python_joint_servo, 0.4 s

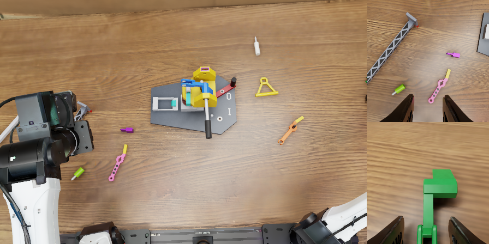R joints -52 127 69 2 -50 -47, 390 -539 19, 83 18 -52, 20 -98 -2, 41. L joints 9 64 69 -69 0 -1, 246 285 237, 44 7 -90, 14 -99 0, 28. Camera 34 27 900, 33 2 -94, -4 -100 -4
right.servo_j([-0.915, 2.221, 1.210, 0.032, -0.871, -0.812])
right.gripper.move(0.041)
left.servo_j([0.161, 1.111, 1.198, -1.207, 0.003, -0.020])
left.gripper.move(0.028)

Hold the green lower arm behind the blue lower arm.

right.servo_j([-0.916, 2.222, 1.206, 0.032, -0.857, -0.813])
right.gripper.move(0.042)
left.gripper.move(0.027)
